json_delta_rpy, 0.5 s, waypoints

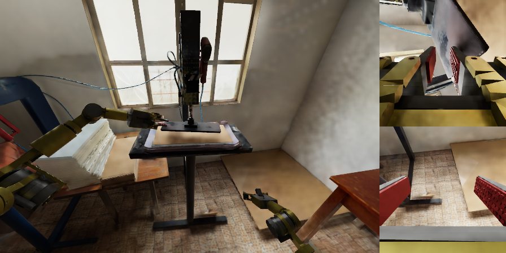R 564 -413 -12, 74 0 -67, 1 -100 1, 83. L 733 136 425, 52 -73 -44, -25 36 -90, 21. Base. Camera 51 -1 791, 87 -1 -50, -1 -100 0

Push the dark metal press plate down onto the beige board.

{"right": {"position": {"x": 0.0, "y": -0.1, "z": -0.1}, "rotation": {"roll": 0.0, "pitch": 0.0, "yaw": 0.1}}, "left": {"position": {"x": -0.5, "y": -0.4, "z": -43.2}, "rotation": {"roll": 0.1, "pitch": 0.2, "yaw": 0.0}, "grip": 0.27}}
